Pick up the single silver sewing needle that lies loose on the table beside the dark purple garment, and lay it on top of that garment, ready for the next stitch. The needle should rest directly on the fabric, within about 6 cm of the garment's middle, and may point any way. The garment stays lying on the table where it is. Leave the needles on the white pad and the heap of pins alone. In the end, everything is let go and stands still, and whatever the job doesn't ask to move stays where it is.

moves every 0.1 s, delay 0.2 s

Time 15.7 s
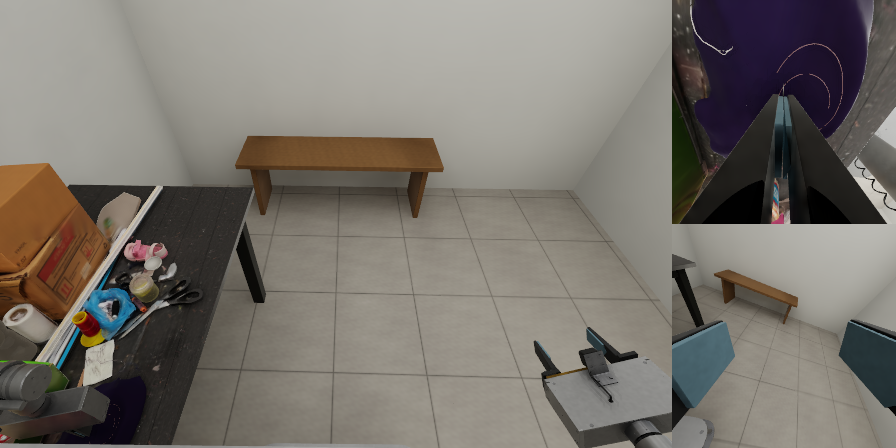C545 R599641315500535594594468511082e608620183 L362703294499600500598501519000e373634232 E500545

L500503499
hold
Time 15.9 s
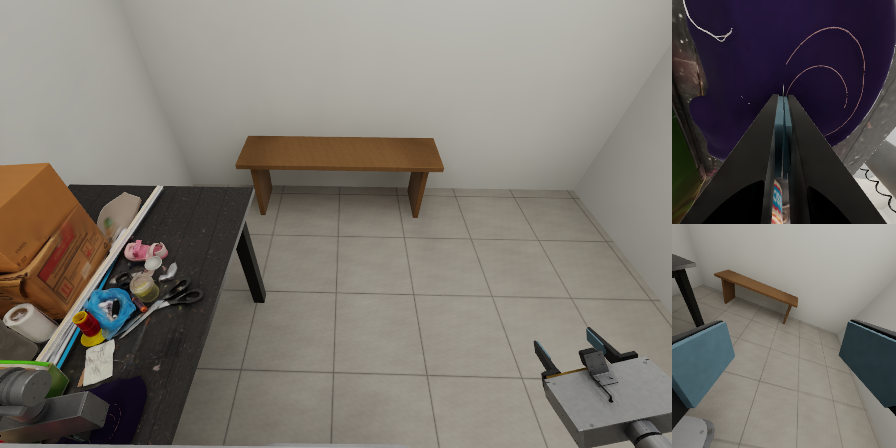C545 R599641315500535594594468511082e608620183 L361705293499600500598501519000e373634231 E500545

hold
hold
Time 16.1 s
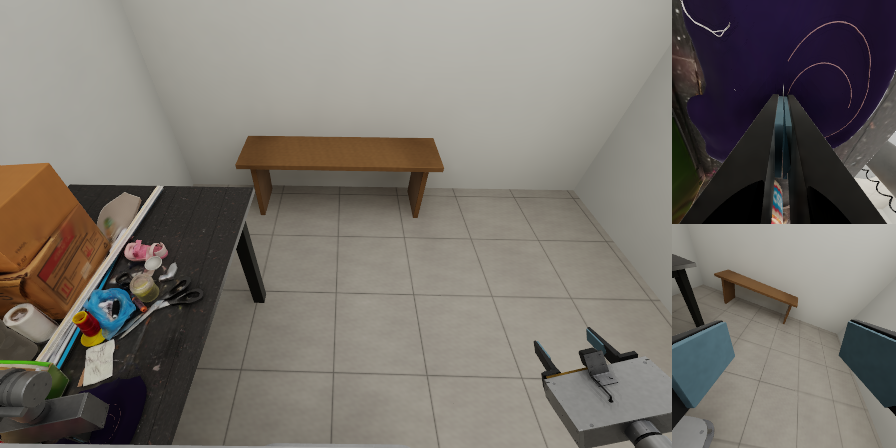C545 R599641315500535594594468511082e608620183 L361706292499600500598501519000e373634230 E500545

hold
L500500500500500500514
L500500500500500500514
